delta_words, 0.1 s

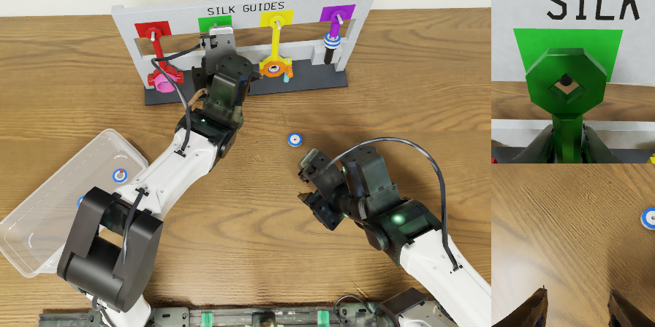R 128 774 207, -46 79 40, 66 0 75, 39. L -51 695 464, -11 35 93, 99 0 12, 14. Camera 904, 0 95 32, 100 0 0

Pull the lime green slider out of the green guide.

R left 31 down 1 away 11 tipaway 2 ccw 17 tipleft 2 open 1 L right 3 up 5 near 25 ccw 1 tipright 1 close 14
